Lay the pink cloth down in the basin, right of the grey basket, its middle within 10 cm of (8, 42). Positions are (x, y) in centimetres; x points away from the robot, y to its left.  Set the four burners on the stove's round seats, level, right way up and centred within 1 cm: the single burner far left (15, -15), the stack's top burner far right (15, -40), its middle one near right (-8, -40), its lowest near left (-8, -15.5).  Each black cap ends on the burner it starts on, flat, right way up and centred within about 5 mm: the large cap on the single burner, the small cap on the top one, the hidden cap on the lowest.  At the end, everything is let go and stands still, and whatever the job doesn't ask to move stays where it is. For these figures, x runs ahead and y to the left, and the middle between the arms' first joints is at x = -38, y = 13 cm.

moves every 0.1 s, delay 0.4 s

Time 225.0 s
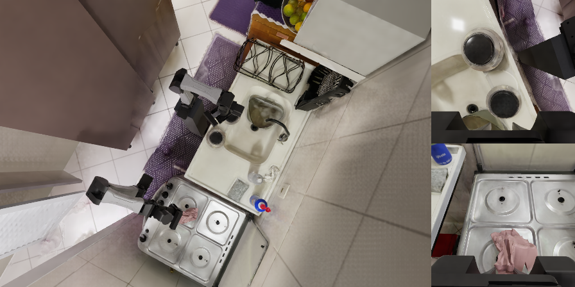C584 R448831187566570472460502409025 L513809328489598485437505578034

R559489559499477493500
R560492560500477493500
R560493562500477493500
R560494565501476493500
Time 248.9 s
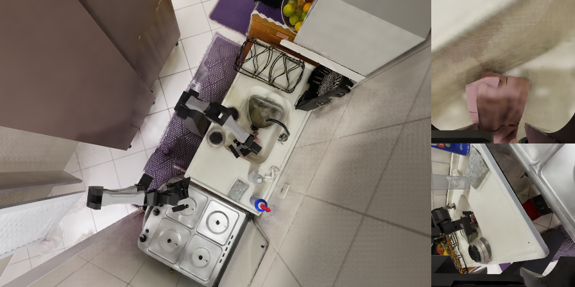C584 R457819234567570525434571475053 L554865293504600498444504582074

L483424505494501501500
L481431507494501502500
L482438508494500502500
L487450506494500501500
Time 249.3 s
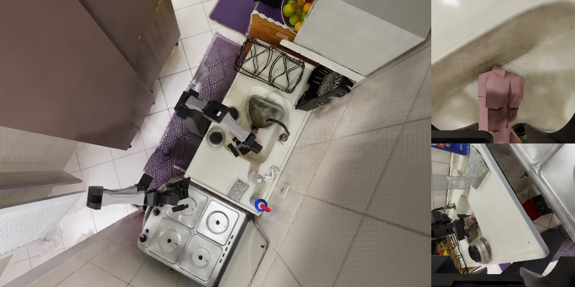C584 R457819234567570525434571475053 L551853295500600500444500583074

L490459504495500500500
L494469502496501499500
L497475499496501499500
L499478498496501498500
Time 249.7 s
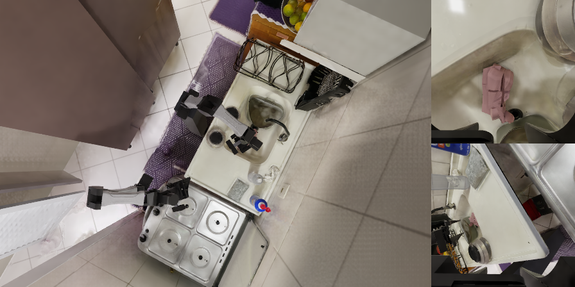C584 R457819234567570525434571475053 L547837297499600496444503583074

L500478498496500497500
L501478498496500497500
L501478498496500497500
L502480498496500497500
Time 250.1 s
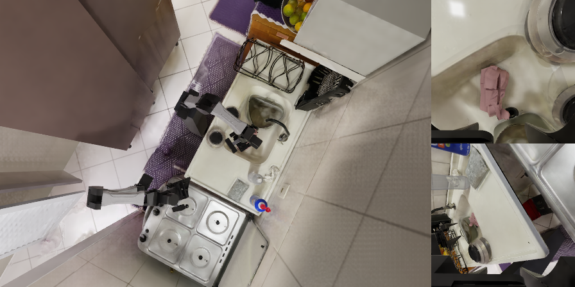C584 R457819234567570525434571475053 L545833298497600495444502582074

L502486498497500498500
L501494499
hold
L498504501
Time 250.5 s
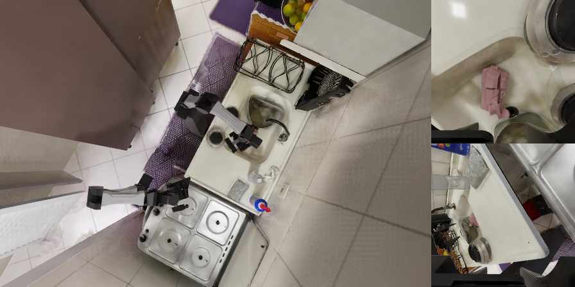C584 R457819234567570525434571475053 L545830298498600493444505582074

L499504501
L499504500
L500504500
L500504500
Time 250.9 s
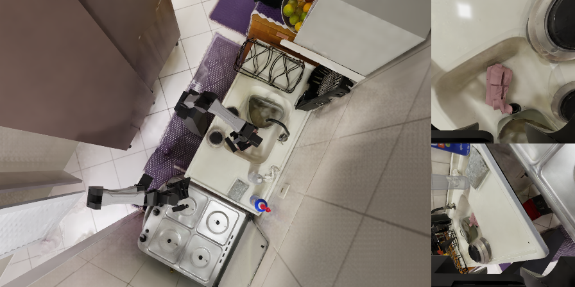C584 R457819234567570525434571475053 L545827297500600491444508582074

L500504500
L500504500
L500504500
L500503500
R512494512502500494500 L479500505500500504464
R524489524504500487500 L459496510500499507464
R530489538506497484500 L438489517500499509477
R532492544507496483500 L430477518498499508500
R532493546507496484500 L434472513497500506508
R531492548508495483500 L440475511497500505500
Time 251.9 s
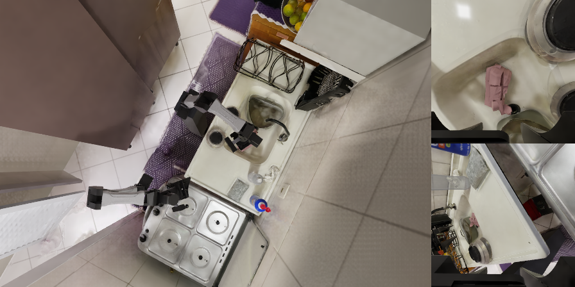C584 R458819235568569526436573476053 L543828298497600491443506582050

R530490549508495483500 L455485509498500504500
R529490550508495483500 L465492508499499504500
R527493549508495484500 L480495505
R526495549508495485500 L488497502
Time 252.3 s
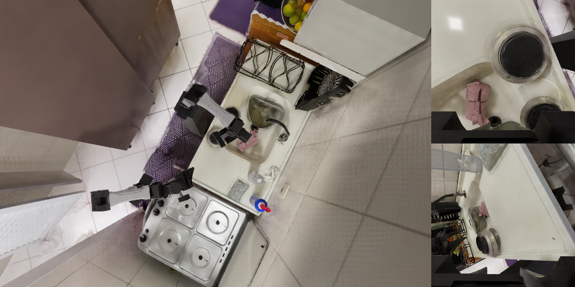C584 R464820250572560535446580475053 L524823304489599491444501583037

R524495542507496487500 L493497501
R523491538506496488500 L493497501
R521485529506497489500 L494497500
R519483523505498490500 L494497501
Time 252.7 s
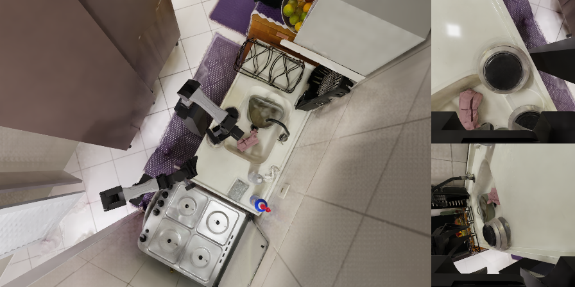C584 R469823265573552544455585474053 L515821306486599490444500583037

R514485514504500492500 L495497500
R511488509503500494500 L497497500
R509490506503501495500 L498499500
R509491505503501496500
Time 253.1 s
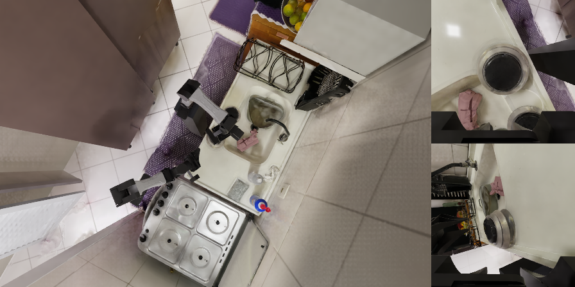C584 R472827277573546550461589474053 L514820306486598490444500583037

R508492504502500497500
R507493504502500497500
R506494504
R504495503
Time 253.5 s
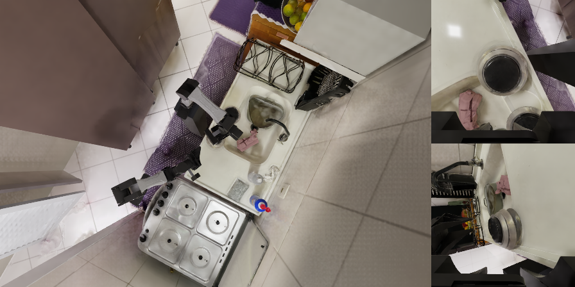C584 R474826279574543551465590476053 L513820306486598490443501582037

R502497502
hold
hold
hold
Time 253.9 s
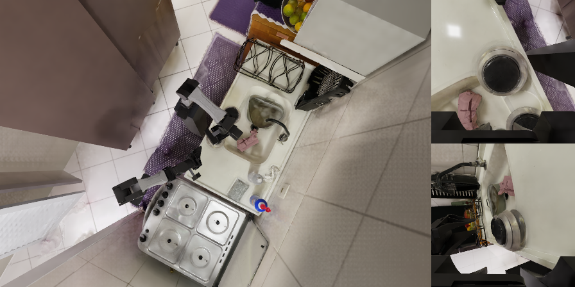C584 R475825279575541551466591477053 L513820306486598490443500582037

hold
hold
L504513495501499494500
R499501499 L507526490502498489500
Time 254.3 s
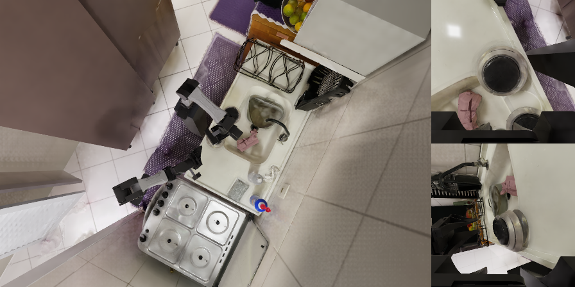C584 R476824280576540552467592478053 L513820306486598490443500582037

R500500499 L503536491503499489500
L503537491503499490500
L506528494502498492500
L508520495501498493500
L509513496500498495500
L508511498501499496500
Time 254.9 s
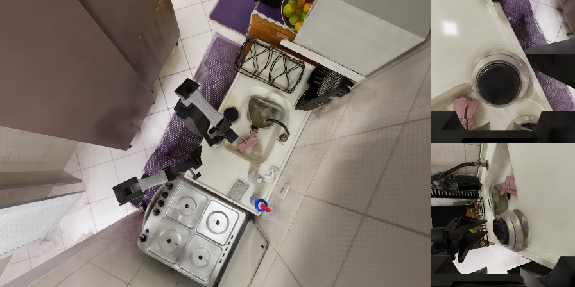C584 R476824280576540552467592478053 L510827305488599493444499583037

L507508499
L506506499
L505505499
L505505500
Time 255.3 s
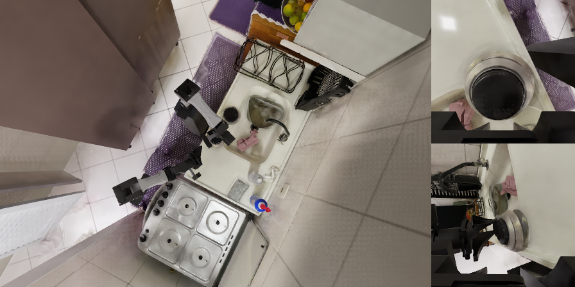C584 R476823280576539552467592478053 L509835305492600494444500583037

L500505499501499500500
L496504497501498500500
L492502494
L489501493
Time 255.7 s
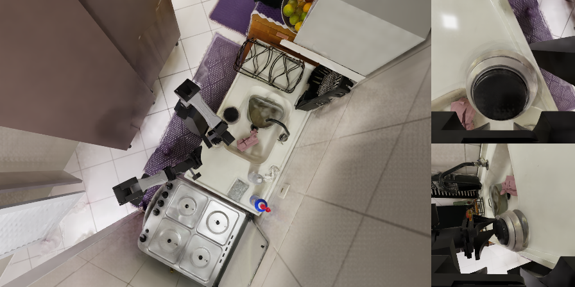C584 R476824280576540552467592478053 L510835304494600494444502583037

L488501493
L487501493
L486501492
L484501492
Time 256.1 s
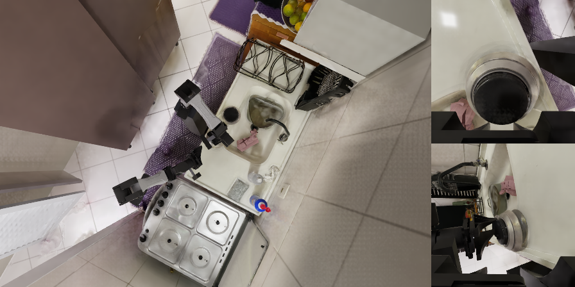C584 R476824280576540552467592477053 L509836303495600496443501582037

L484501492499499503500
L483501492499499503500
L484501493499500503500
L484501493499500503500
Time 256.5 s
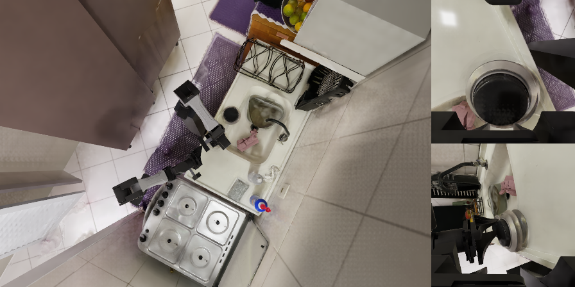C584 R476824280576540552467592477053 L506836300497600497443501582037

L487501495498500503500
L489502496498500504500
L491501498498500504500
L491501498499500504500
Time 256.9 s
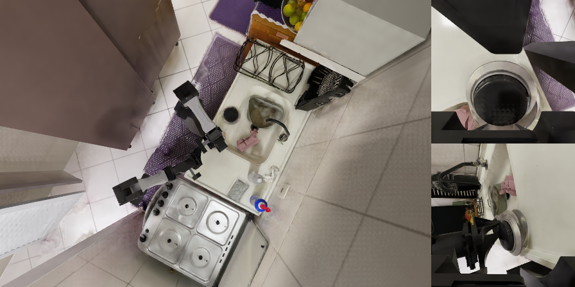C584 R476824280576540552467592477053 L503836298498600497443501582037

L491495505500502507500
L492489512500505510500
L498477516499505512500
L506466518496503513500
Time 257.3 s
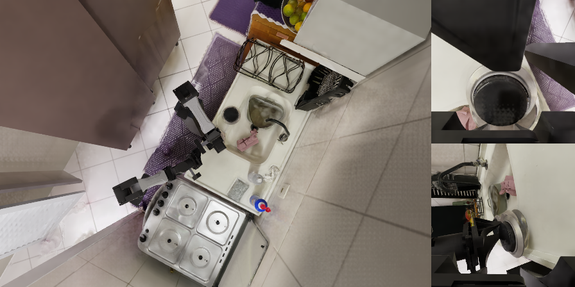C584 R476824280576540552467592477053 L502836297498600497443501582037

L517458513493501509500
L521456509491501507500
L515465506492501505500
L510473504493501505500
L501485503496502504500
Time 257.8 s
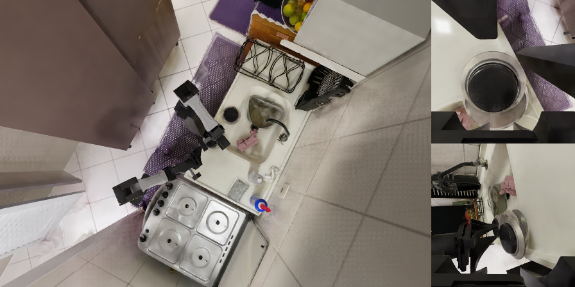C584 R476824280576540552467592477053 L502833301489599498445495583037

L498490501497502504500
L497494500498502503500
L498494499498502502500
L500494498
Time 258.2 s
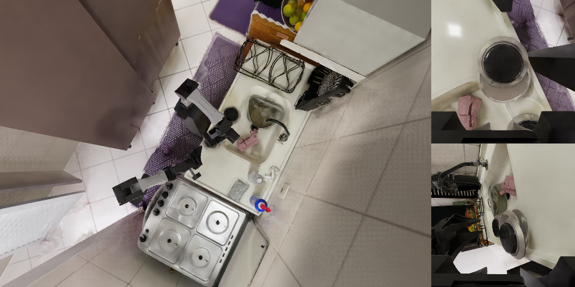C584 R476824280576540552467592477053 L511822304486599489442501581037

L501494498
L501495498
L501497499
hold
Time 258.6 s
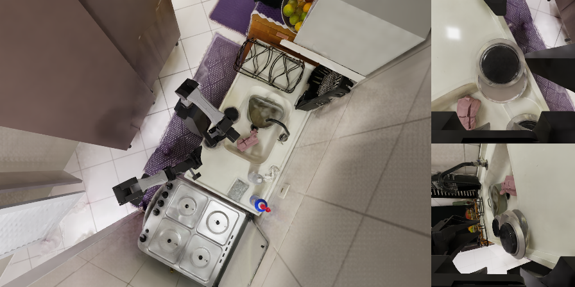C584 R476824280576540552467592477053 L510821304484598490443500582037

hold
hold
hold
hold
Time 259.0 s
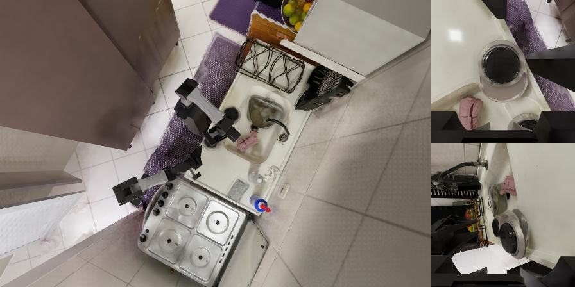C584 R476824280576540552467592477053 L510820304484598488444501583037

R506504503501500498500
R513509505502500496500
R516520507501500497500
R517532506
R513532505500500501500
R512527505500500501500
R513516506
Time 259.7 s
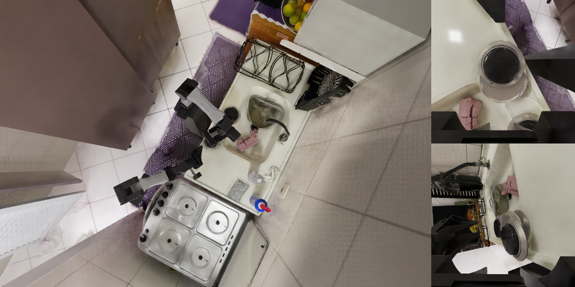C584 R477824280576538552469592478053 L510820304483598488444501583037

R514509508500500499500
R514505508
R514504509
R511507507500500500500
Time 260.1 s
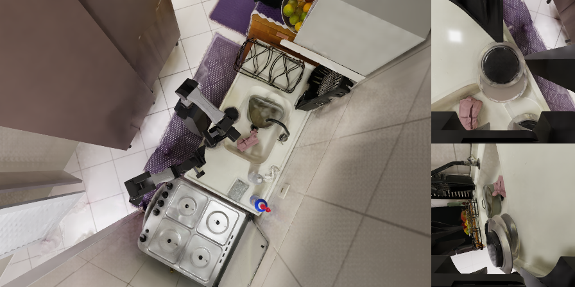C584 R480834282575541551466591477053 L510820304483598488444501583037

R508511506
R504514504
R503512504
R502511503
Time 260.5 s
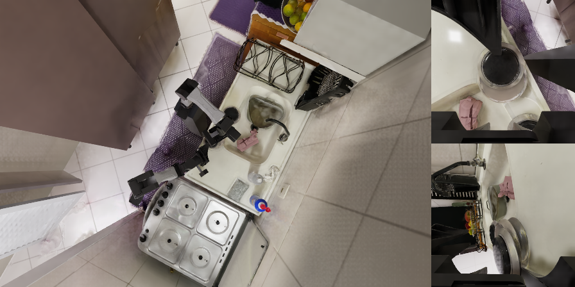C584 R486832284577538552469593478053 L510820304483598488444501583037

R501511503
R500512502
R499513502
R499513502
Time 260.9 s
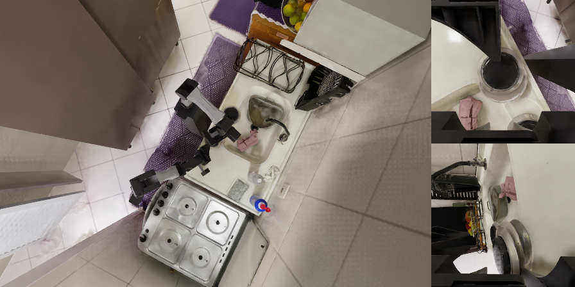C584 R488832286577537552469593479053 L510820304483598488444501583037

R499513502
R499511501500500502495
R499507500500500501495
R500503499500501500490
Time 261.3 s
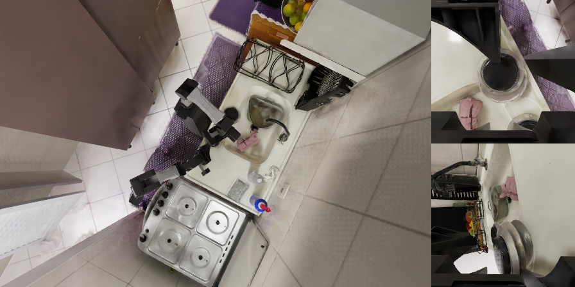C584 R488832286577537552470593479053 L510820304483598488444501583037

R500499500501501499490
R500498500501501499490
R499499500501500499490
R499499500501500500490
